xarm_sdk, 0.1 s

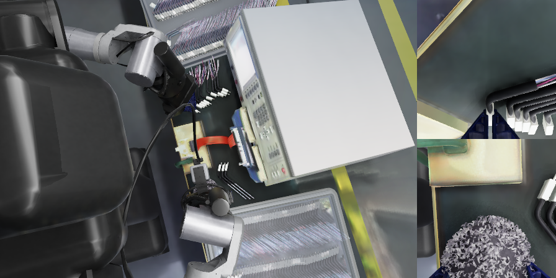R 218 -83 23, 1 35 -94, 100 -3 0, 61. L 244 164 14, 24 -23 -94, 69 73 0, 6. Camera 214 -119 1019, 5 18 -98, 97 -26 0
right.set_servo_cartesian([218.3, -82.5, 22.9, 179.9, -20.2, 88.3])
right.set_gripper_position(501)
left.set_servo_cartesian([244.0, 164.3, 14.0, 179.8, 19.6, 136.4])
left.set_gripper_position(46)

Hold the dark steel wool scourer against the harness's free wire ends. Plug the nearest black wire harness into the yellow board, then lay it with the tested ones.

right.set_servo_cartesian([214.2, -80.6, 35.4, 180.0, -20.4, 88.2])
right.set_gripper_position(366)
left.set_servo_cartesian([241.3, 162.2, 37.9, 180.3, 19.8, 136.8])
left.set_gripper_position(0)
